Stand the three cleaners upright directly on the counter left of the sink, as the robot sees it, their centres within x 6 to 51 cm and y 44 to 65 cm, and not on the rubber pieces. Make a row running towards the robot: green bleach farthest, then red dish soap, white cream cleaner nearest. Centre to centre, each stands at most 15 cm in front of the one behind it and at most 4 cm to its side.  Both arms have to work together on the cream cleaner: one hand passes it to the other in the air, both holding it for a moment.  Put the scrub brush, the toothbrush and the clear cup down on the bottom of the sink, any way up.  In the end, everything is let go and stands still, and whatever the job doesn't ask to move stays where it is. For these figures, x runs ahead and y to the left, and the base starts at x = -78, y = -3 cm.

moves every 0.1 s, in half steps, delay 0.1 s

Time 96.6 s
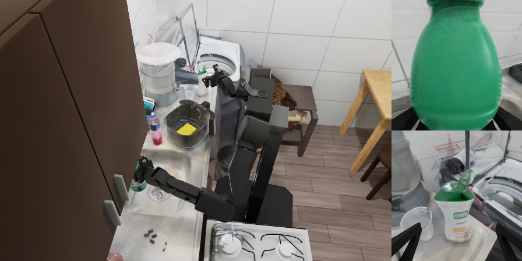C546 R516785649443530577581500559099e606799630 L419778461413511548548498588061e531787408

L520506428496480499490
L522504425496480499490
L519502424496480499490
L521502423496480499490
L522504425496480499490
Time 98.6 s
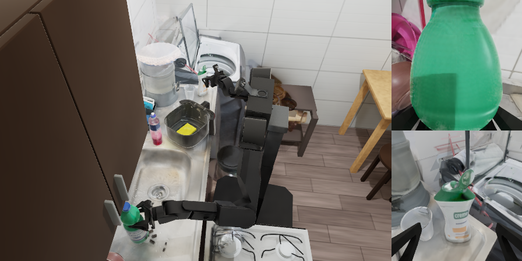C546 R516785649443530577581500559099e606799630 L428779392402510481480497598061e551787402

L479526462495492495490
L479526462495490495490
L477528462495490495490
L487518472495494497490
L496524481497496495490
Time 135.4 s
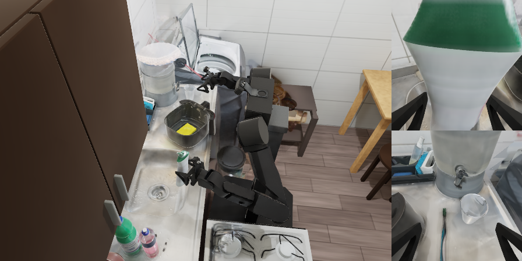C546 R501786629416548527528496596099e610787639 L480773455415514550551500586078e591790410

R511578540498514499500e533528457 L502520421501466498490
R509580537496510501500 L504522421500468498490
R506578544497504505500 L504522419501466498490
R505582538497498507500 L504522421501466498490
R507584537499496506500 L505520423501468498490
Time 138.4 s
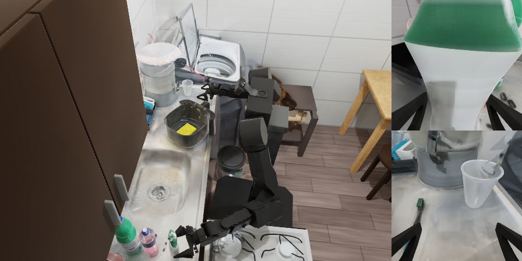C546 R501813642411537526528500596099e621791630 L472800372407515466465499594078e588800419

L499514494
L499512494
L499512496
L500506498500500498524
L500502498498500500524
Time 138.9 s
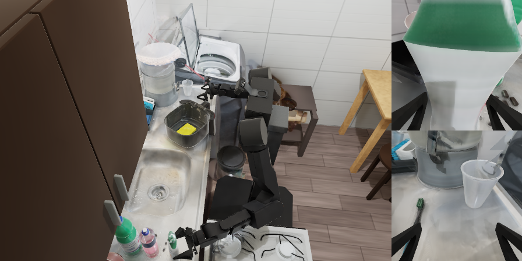C546 R501813642411537526528500596099e621791630 L472803372407515466465499594078e588800419

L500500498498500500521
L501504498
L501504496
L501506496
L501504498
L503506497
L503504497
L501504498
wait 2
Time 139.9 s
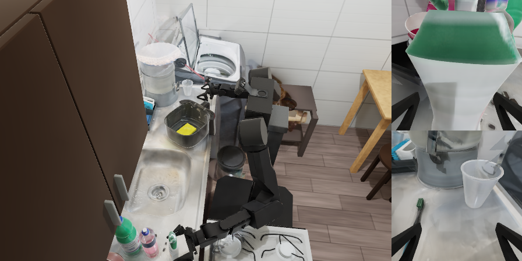C546 R501813642411537526528500596099e620792630 L472803372407514466465500594099e588800419

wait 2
R487502522
R471506542
R458508567
R451504573
R450508567
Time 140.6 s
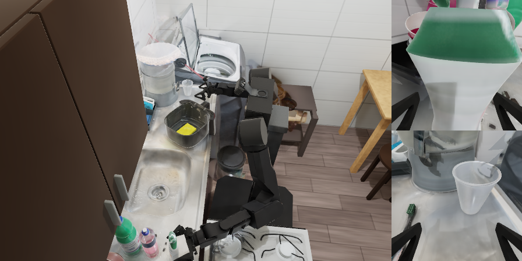C546 R496815648411537526528501596099e616792632 L472803372407514466465500594099e588800419

R451516553
R447518539
R446520533
R447518527
R448522524
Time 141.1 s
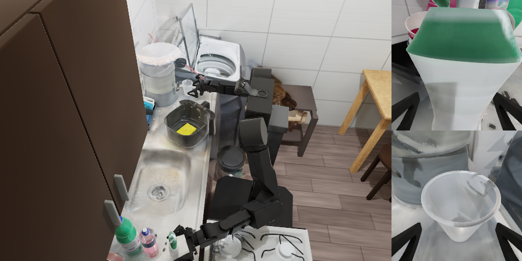C546 R483818658411536526528500596099e603793636 L472803372407514466465500594099e588800419

R468518512500502498460
R487510505498502499460
R496500501500500500460
R498500500502500500460
R498500500500500498460
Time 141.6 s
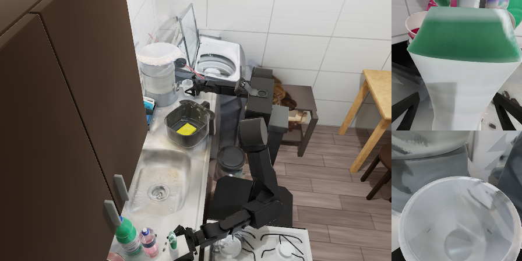C546 R478820660411536527529501596062e597794637 L472803372407514466465500594099e588800419

R498500500500500498460
R498502500500500500460
R500480500
R504460499
R520446497
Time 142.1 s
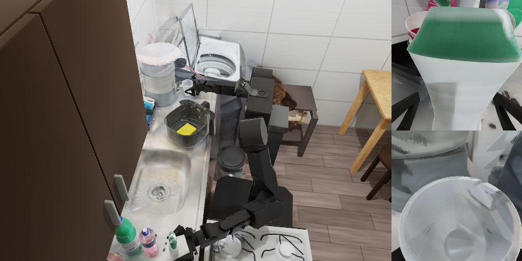C546 R478820660412538527530501596062e598794637 L472803372407514466465500594099e588800419

R534440496
R543448500
R536458498
R530464497
R520470499
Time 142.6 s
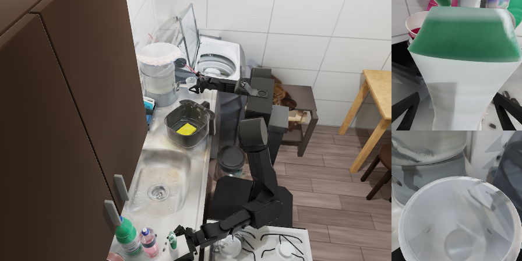C546 R486814658412539527529501596062e605791638 L472803372407514466465500594099e588800419

R519456502
R521440501
R513446501505498503490e517486502
R502464500505496503490e506496501
R498480500
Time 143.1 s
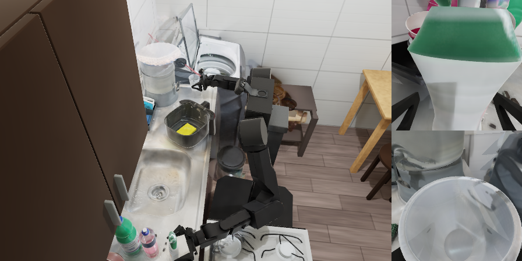C546 R490808658412539526529501596062e610789638 L472803372407514466465500594099e588800419

R500484500
R500486502
R499484502
R500488498
R500490498
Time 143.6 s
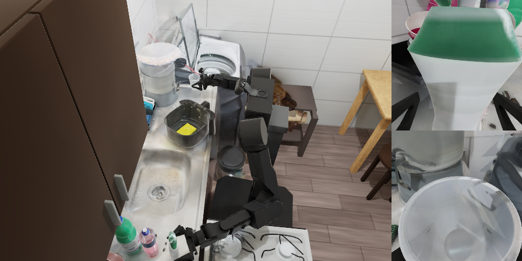C546 R490807659411538526529501596062e610789638 L472803372407514466465500594099e588800419

R500494498
hold
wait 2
R495476489500504500490 L525490509
R491452478502506500490 L547484518
R479430462501502506490 L562470527
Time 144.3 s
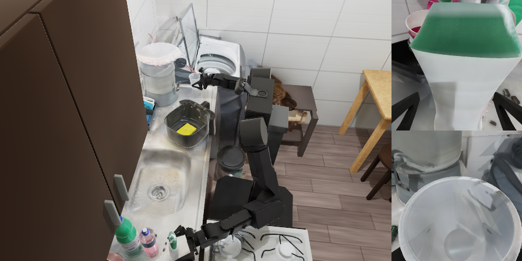C546 R491805659413540529532499595062e609789638 L474803372407515466465501594099e590800419

R474420459502502508490 L564470537
R476424456 L556462547
R476430450501500504490 L548456555499504504500
R478430450503498503490 L527448565499506504500
R477432444501492504490 L518448568499506504500
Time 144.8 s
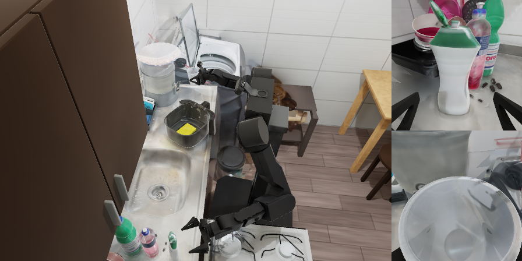C546 R488788651414538534536498593062e603790639 L488798380407516466466501594099e603798426

R479438443500488502490 L505444575499506506500
R481440443502486501490 L505448575499506504500
R484446438502480501490e467494510 L500448578499508506500
R485450436504476501490e470490511 L498450579499508504500
R487458433502472500490 L490456582499512504500
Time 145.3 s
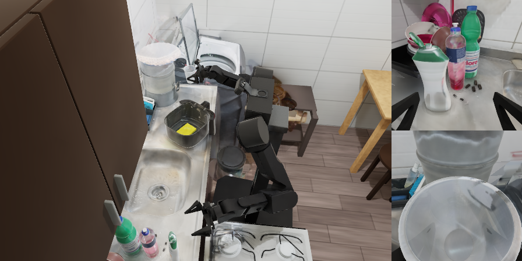C546 R484776637411538524525498597062e595790641 L490788395406516469469500595099e607799431

R485464427504468499490 L483456584499514506500
R489468433506466499490 L475460580499514506500
R490474430503464497490 L471460581502516508500
R493478436505464497490 L467464578502518508500
R492480432503462497490 L462464575500518508500
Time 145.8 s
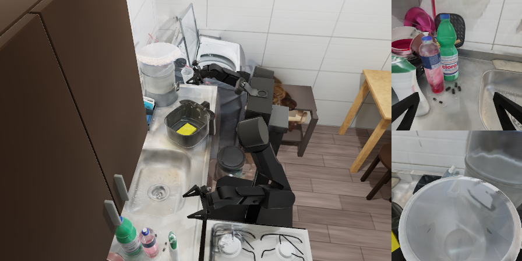C546 R481770619408540497495496600062e589787644 L486782412404516479479500598099e603802432

R491480436503464497490 L455468572500520508500
R489482437503464497490 L451466571498522509500
R490484439503464495490 L450468567497522507500
R488488441503466493490 L450470567498522509500
R485486444505466495490 L452470569498524509500
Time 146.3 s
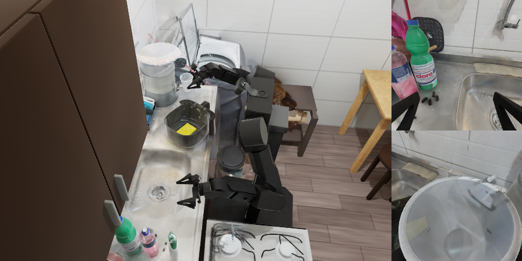C546 R480765598416542465460494591062e581783647 L475779427401514494493499600099e593806430

R486488440503466495490 L452472567499522506500
R484488440501466494490e437496492 L455474564499522504500e433510487
R484488432499464494490 L456474566499524504500
R480484433497464497490 L461472562499524502500
R485486434499464494490 L466470565496528501500
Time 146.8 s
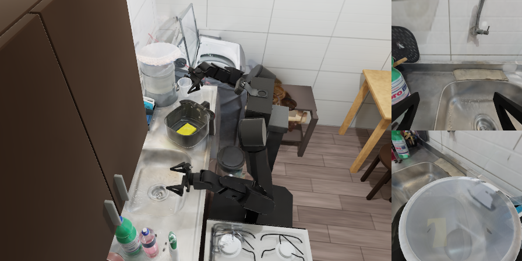C546 R479761581433545441431493572062e567781646 L465774443401511513513500599099e579808427

R481488437501466494490 L473466568496528501500
R482488432501464494490 L475468567496528501500
R482486432501464494490 L479462570494530501500
R483486434501466494490 L485462567494530499500
R483486434501466494490 L491458568494530501500
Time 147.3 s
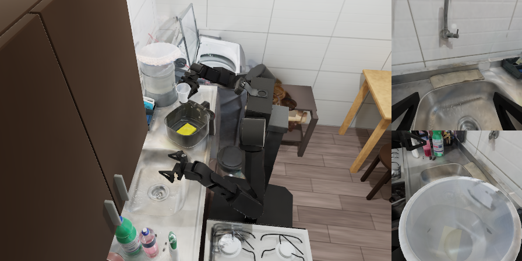C546 R478758563458549423411494545062e548777642 L460769460408514537537502593099e565806420

R484488432501464494490e421454479 L495460567492532500500
R482486432501464494490e421444477 L501458567491532498500
R479490437504466493490 L504454563491530498500
R481490435502468491490 L511454565491532498500
R483490434502468491490e427444459 L515452564489532498500
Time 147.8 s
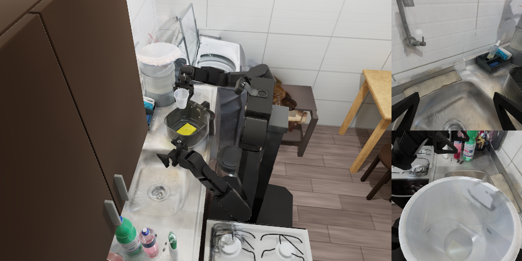C546 R477754546488550415401497512062e530768635 L460761477422521560561503579099e548799413

R484494465501482496490e458446487 L517452564490532500500
R481500496 L519452565490532500500
R491504506 L519456563489532498500
R494504508 L519452563489534498500
R494504508e503476514 L516454560489532498500
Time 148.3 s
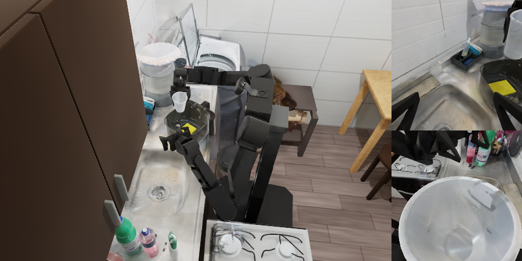C546 R476752538500551414400498499062e521761631 L465752493444529578582505557099e530790411

R493504506e503474514 L513458558491530498500
R492504512506504499490 L513460558491530496500
R495496505 L514460560491530496500
R498496502 L514456562493530497500
L517458566495532495500e425436523
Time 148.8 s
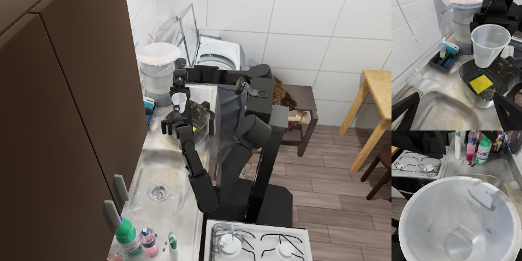C546 R475754539500552414400500500062e521759632 L470743507468539586594505533099e511779415

R498496502 L510472543497520497500e455440500
L503478530494514499500
L504480528493516497500
L509470537496518499500e458448514
Re499486504 L507476529500514498500e472452502
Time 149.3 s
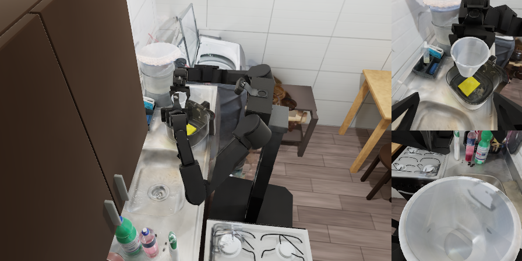C546 R475753540499551414400499501062e522758633 L473737518487544589599502514099e499769419

Re499486504 L505488519496510499500
L501486514498508499500
L504484518498508500500
L506484517498508500500e485460499
L509484521500510498500e485458497
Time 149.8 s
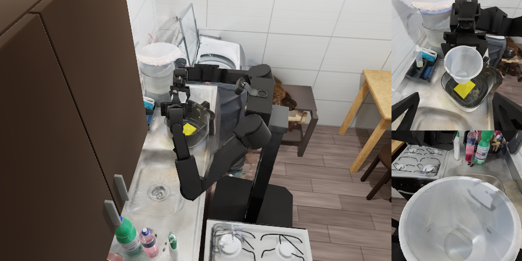C546 R475753540499551414400499501062e522757633 L474735523495546589600501505099e494763421

L505488513496506501500
L499488506498504499500
L502490508
L499488506e495474495
L503492503e498476492
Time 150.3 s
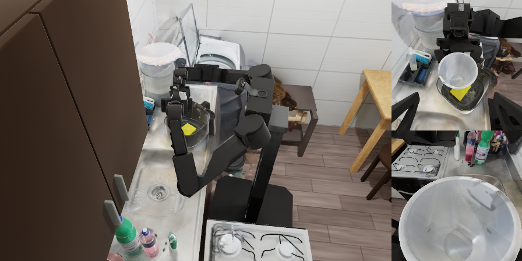C546 R475753540499551414400499501062e522757633 L475733526500547588600499500099e491758422

L502494500
L499494494
L499494496
L499494496
L501494498
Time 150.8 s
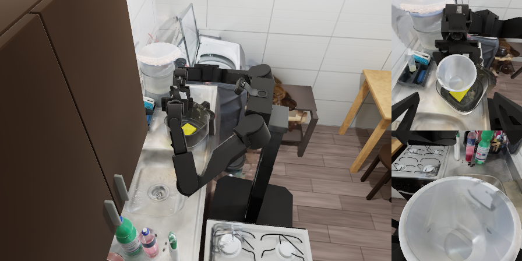C546 R475753539499551414400499501062e522757633 L475733526501547588600499500099e490756422

L502496500
hold
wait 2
L501510522
L502524545
L505530558
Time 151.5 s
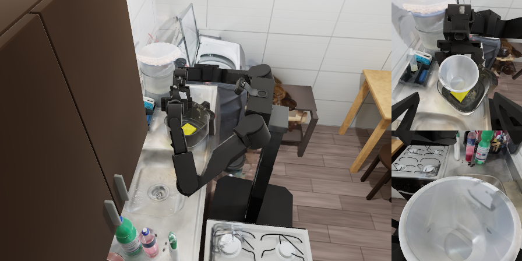C546 R475753539499551414400499501062e522757633 L474734527498547588600500502099e490756423

L514526558502508500500
L511524549501506498500
L505520532
L505516530
L502514526
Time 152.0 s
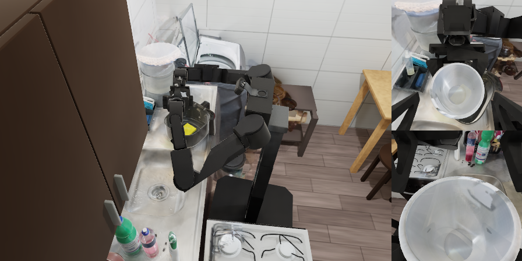C546 R475753539499551414400499501062e522757633 L475738537499547588600501500099e486759429

L504514528
L503514524
L503512524
L501514522
L503512524
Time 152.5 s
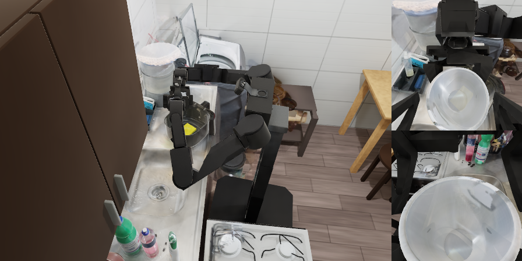C546 R475753539499551414400499501062e522757633 L475740541499547588600501500099e485760432

L503512520
L504508516500502498460
L503506512500502498460
L502504510501502498460
L502502510501502498460
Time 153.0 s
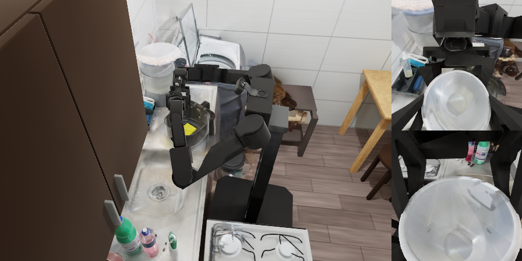C546 R475753540499551414400500501062e522757633 L475742542500547588600501500074e484760434

L502504510501502498460
L500504510501500498460
L502504508
R501496494 L503502503
R499496496 L503502503
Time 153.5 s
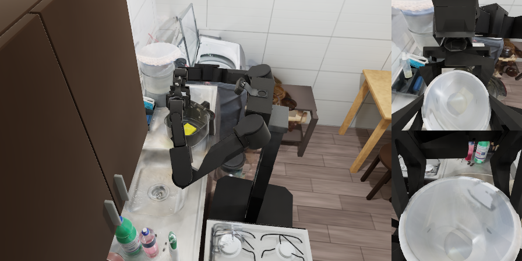C546 R475754540499552414400500501062e522757634 L475742543500547588600501500074e484761435

R499496496
R501496496 L503500503
R501496496
R501496496
R499496496
R501496496
R501496496
R501496496
R499496496
R499496496
R501496496498500500535
R501496496498500500535
R501498496500498500530
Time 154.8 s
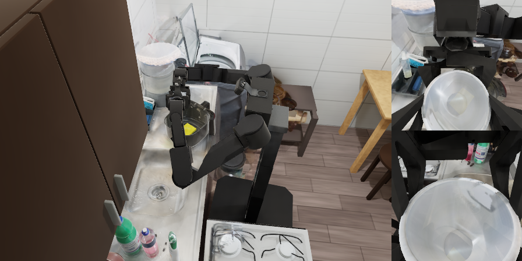C546 R475753540499551414400500501075e522757633 L475742544500547588600500500074e484761435

R500500498502500500510 L499496496
L497494495
L497494497
L497496497
R500486525 L498496472
R501472547 L496498446
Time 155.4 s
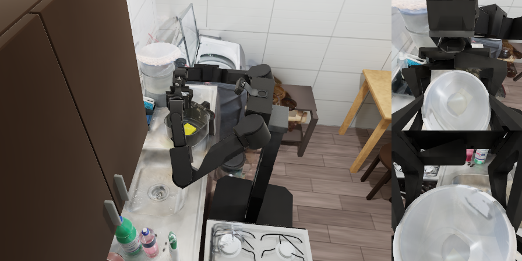C546 R475753540500551414400500500095e522756634 L476743544502547588600499498074e485762434

R497464568502506500500 L481512428498492500490
R492466582503510497500 L477524427496488499490
R497482585508520492460 L475538446495486497490
R502496582512528489460e563454557 L468544458496484499490
R519514574513530487460e571460559 L461552466494482499490
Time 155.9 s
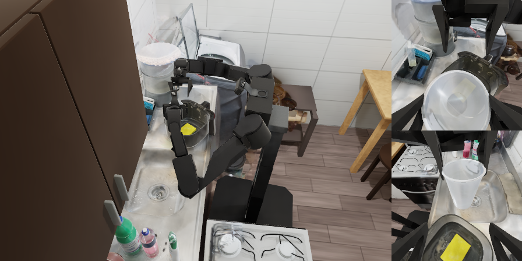C546 R475748554496553416400505508071e529750642 L471748531496548587600499505074e492763423

R527526562519530483480 L455554467495480497490
R532532550517528484500 L454554468495480495490
R532534548517528484500 L452558468493478495490
R531536552519530483500 L452556468495478497490e524522488
R531540552518530481500 L454558470495480495490e522524491
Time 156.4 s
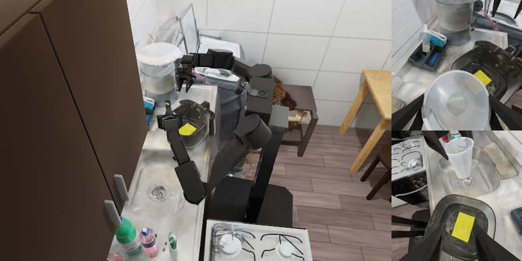C546 R479753569481565427409516538039e544744652 L461761525482552584598499521074e498766418

R532538550516530482500 L452558468495480495490
R530540551516530482500e555470524 L452554470495480497490
R532540550516530480500e552468521 L454556468495478495490
R531534552518530481500 L455562465493478495490
R528526551517528484500 L453560466493480495490
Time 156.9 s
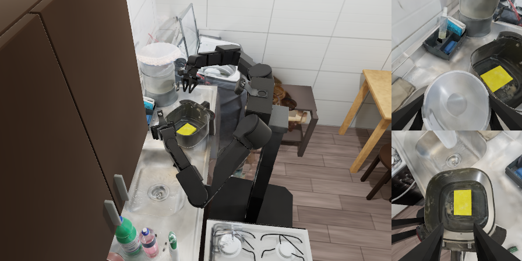C546 R484764581475578443428525565039e556739658 L450774519470555578593498537074e502771417

R528530551517530484500 L455560465493480495490
R527530553517532484500 L455564467493480495490
R530528551516530482500 L463568472494482493490
R528530551517530484500 L463570474494482493490
R526530549517530484500e524470507 L466570477495484495490
